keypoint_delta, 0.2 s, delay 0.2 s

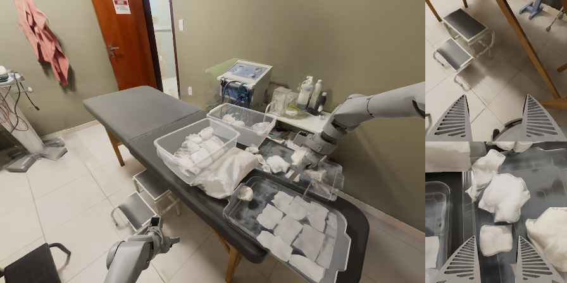R 403 602 566, -16 98 13, 71 2 70, 82. L -209 848 375, -1 88 48, 100 -1 3, 119. Base. Camera 648, 1 59 81, 100 -2 0

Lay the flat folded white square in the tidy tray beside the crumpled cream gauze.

R499501501497500498503500504 L500500500 B500500500
